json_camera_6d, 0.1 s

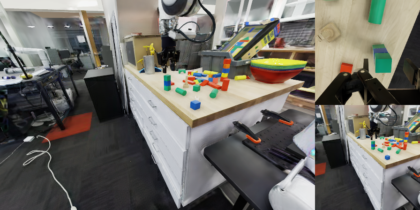R 62 -187 618, 5 87 49, -79 34 -51, 57. Camera 249, -6 -88 -47
{"arm": {"position": [0.062, -0.187, 0.618], "rotation": [0.615, 0.361, -0.701, -0.787, 0.341, -0.515], "gripper": 0.057}}

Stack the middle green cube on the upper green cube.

{"arm": {"position": [0.052, -0.187, 0.631], "rotation": [0.653, 0.322, -0.685, -0.755, 0.350, -0.554], "gripper": 0.057}}
